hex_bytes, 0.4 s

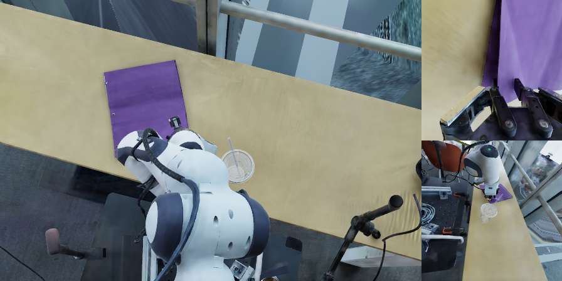R -91 1389 411, -13 90 42, -33 -44 83, 33. Camera 1422, 0 96 27, 100 0 0

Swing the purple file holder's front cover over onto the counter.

8708FB7A28358535A5DC3
